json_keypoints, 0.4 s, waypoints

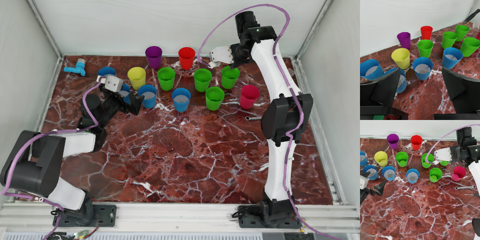R 528 -256 221, 50 -2 -87, -85 -21 -49, 5. L 402 170 174, 87 -49 -4, -49 -87 1, 90. Camera -170 -6 923, 52 0 -86, 1 -100 1
{"right": {"points": [467.7, -253.8, 324.6, 538.1, -253.2, 226.7, 517.3, -258.5, 214.7]}, "left": {"points": [297.8, 229.2, 178.3, 375.2, 122.3, 174.4, 429.4, 218.5, 173.5]}}

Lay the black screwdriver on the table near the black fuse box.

{"right": {"points": [470.9, -251.9, 320.7, 539.5, -252.1, 221.7, 522.5, -256.4, 212.0]}, "left": {"points": [297.9, 229.3, 178.2, 375.2, 122.3, 174.5, 429.4, 218.4, 173.6]}}
